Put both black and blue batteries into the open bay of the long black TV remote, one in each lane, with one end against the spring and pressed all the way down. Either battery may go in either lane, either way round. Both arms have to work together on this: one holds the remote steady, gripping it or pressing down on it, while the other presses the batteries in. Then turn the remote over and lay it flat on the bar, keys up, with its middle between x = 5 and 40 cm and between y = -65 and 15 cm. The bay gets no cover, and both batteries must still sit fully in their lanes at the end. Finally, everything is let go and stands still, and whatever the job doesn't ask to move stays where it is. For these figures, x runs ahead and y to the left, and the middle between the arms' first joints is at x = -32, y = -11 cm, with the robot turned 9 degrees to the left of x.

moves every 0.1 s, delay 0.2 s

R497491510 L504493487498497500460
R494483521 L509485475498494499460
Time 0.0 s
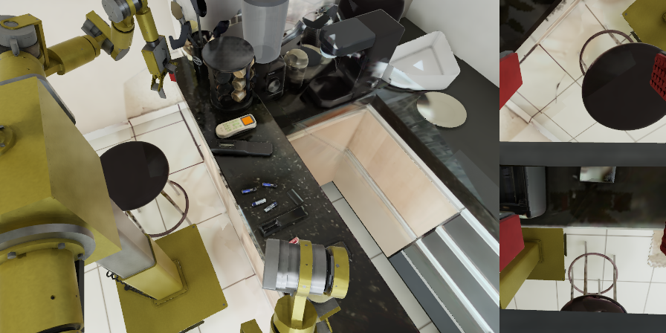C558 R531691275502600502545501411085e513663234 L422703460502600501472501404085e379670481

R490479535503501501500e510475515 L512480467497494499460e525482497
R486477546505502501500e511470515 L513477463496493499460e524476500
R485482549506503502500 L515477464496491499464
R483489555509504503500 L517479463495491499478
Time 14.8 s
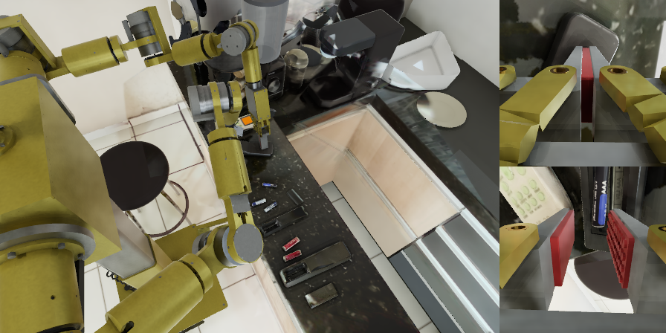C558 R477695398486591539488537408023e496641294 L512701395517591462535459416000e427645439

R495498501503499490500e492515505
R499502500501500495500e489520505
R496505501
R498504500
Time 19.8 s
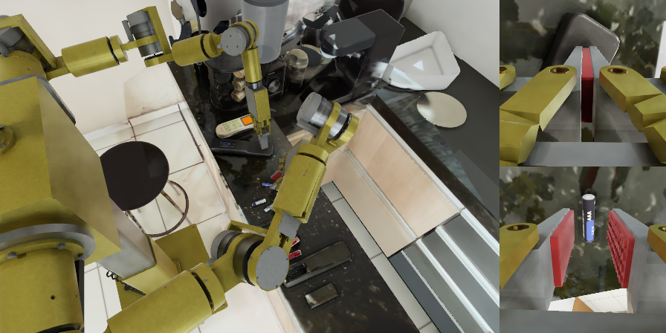C558 R519699359468593517488514402023e506629283 L512701395517591462535459416000e427645439

Re497497505
R501506502499499500500e494493509
R501513504499497500500e490489514
R499512502
R498509501
R498506501
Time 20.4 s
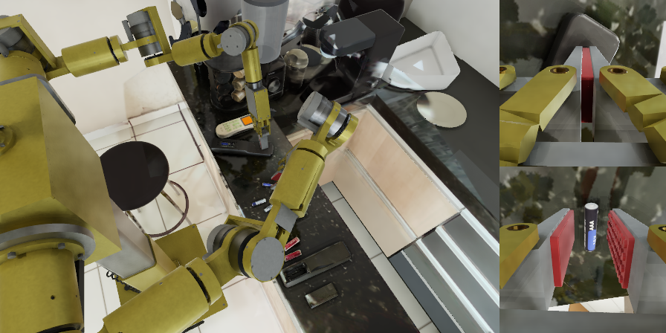C558 R519702360468593516490513401023e505627285 L512701395517591462535459416000e427645439

R498505500
R499502500
Re499496501
hold
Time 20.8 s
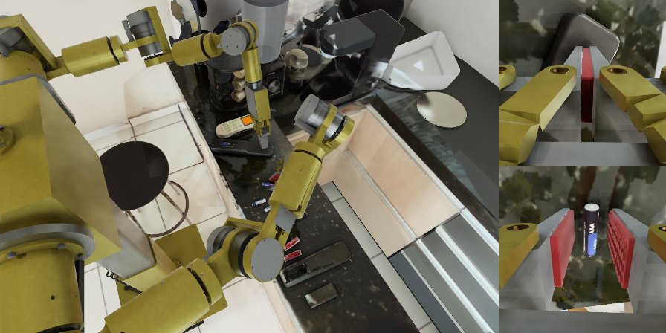C558 R518704360468593515491513401023e505629285 L512701395517591462535459416000e427645439

hold
hold
hold
R500501501500500500491
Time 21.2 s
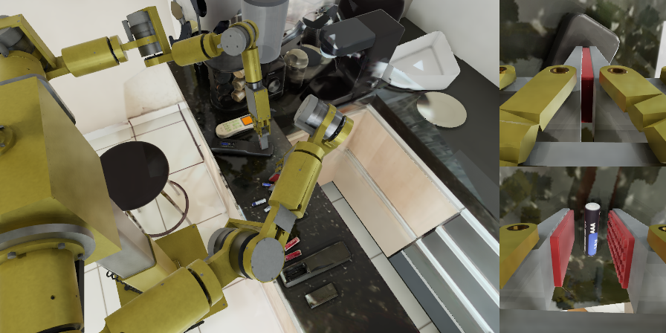C558 R518704360468593515491513401023e505629285 L512701395517591462535459416000e427645439

R500502501500500500491
R500501500500500500478
R500501500500500500486
R500500500500500500492
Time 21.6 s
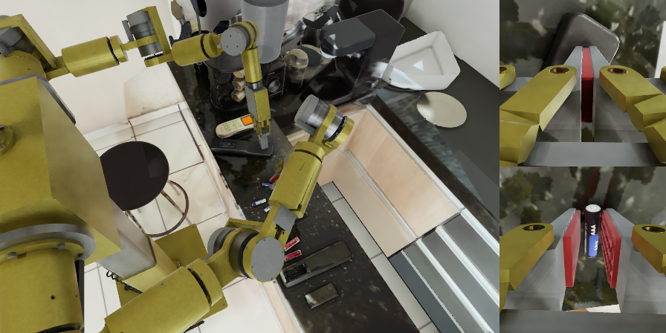C558 R518704361468593516491513401011e505628285 L512701395517591462535459416000e427645439

R500500500500500500492
R500500500500500500492
R504486498501500500492
R507473496502499499492
R494475510504499495492
R479482525506499493492
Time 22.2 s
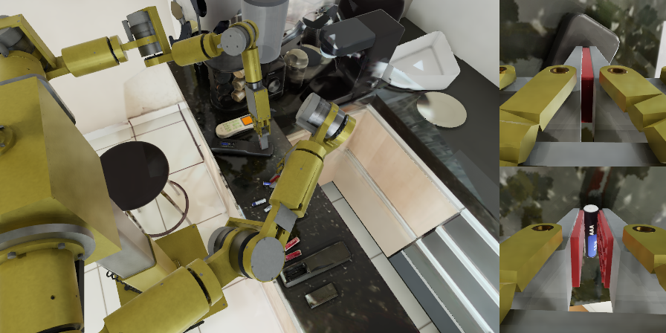C558 R520700359468593516491514401009e505628284 L512701395517591462535459416000e427645439

R467492533506498493492
R460498539507498492492
R457500541507497492492
R457501542507497492492
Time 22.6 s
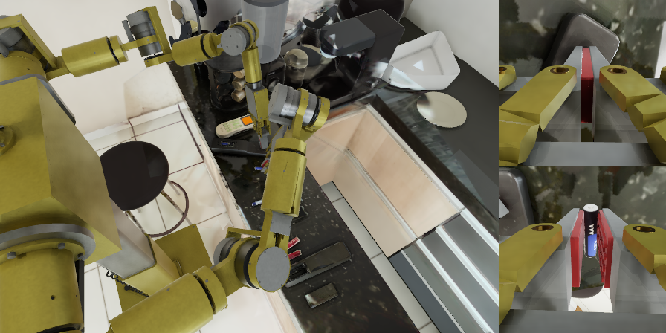C558 R507694374479594526494525403009e506632283 L512701395517591462535459416000e427645439

R460500538507498492492
R463500534506498493492
R474505523504498495492e485515516
R484509514502499497492e488518510
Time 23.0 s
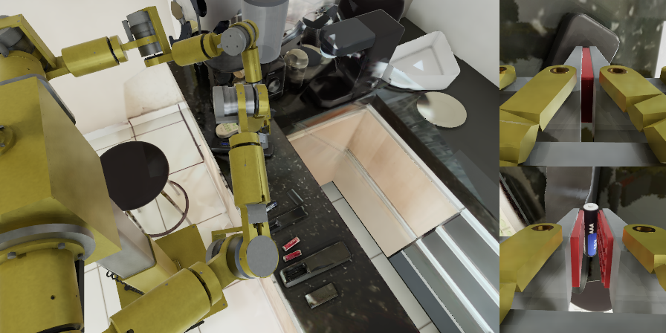C558 R492694389488593534499534406009e502637288 L512701395517591462535459416000e427645439

R491506507
R498501501
hold
hold
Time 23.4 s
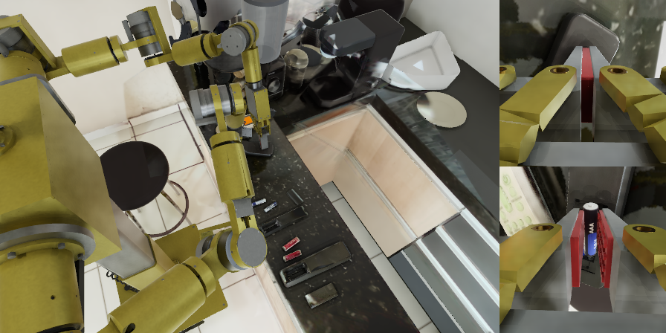C558 R486696394491593537503537407009e498641292 L512701395517591462535459416000e427645439

R498500501498502495492
R496500502497504490492
R495501502497503491492
R496502502498502493492e487505512
R497505501499501497492e490512508
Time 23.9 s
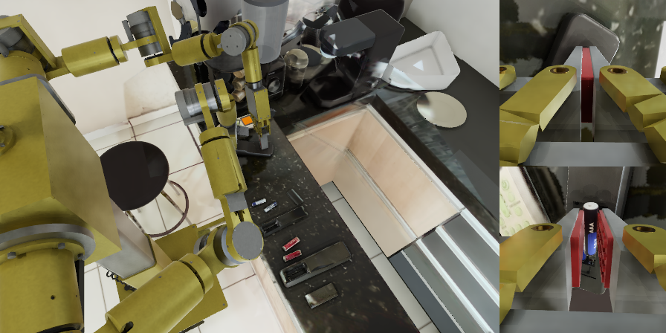C558 R485696395502594534502534406009e495640295 L512701395517591462535459416000e427645439

R495508501
R498505500
hold
hold
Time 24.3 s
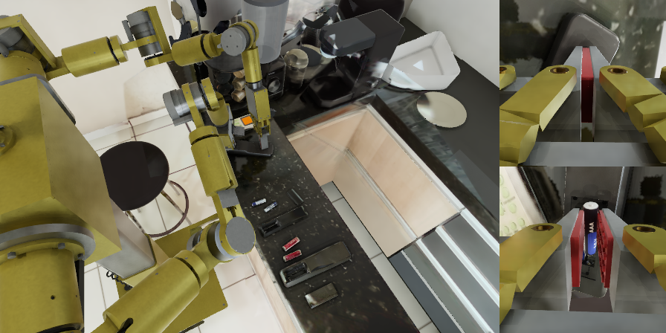C558 R484698395505594533501533405009e493642298 L512701395517591462535459416000e427645439

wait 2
R498500500
R496500500500499500492
R496501500
R496501500
R497501500
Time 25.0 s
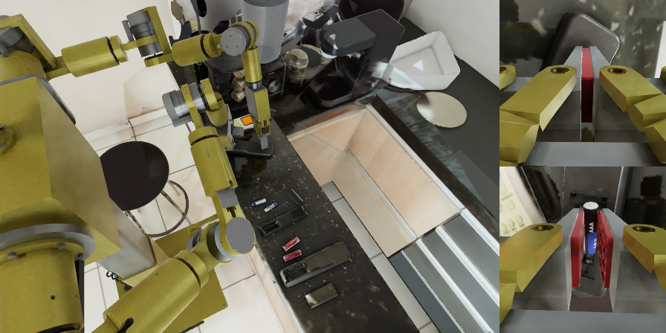C558 R483699395505594533502532405009e492643298 L512701395517591462535459416000e427645439

hold
R500500500500500500514
R500500500500500500510
R500500500500500500509
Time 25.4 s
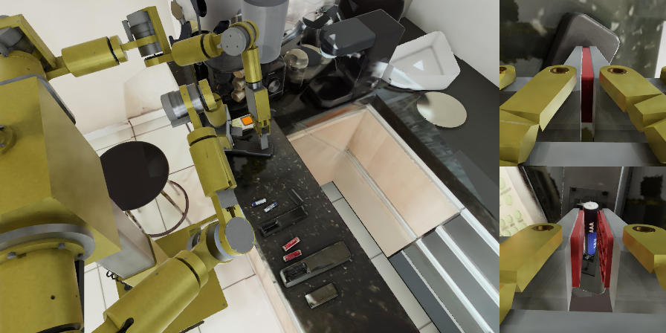C558 R483699395505594533502533405009e492643298 L512701395517591462535459416000e427645439

hold
hold
hold
hold
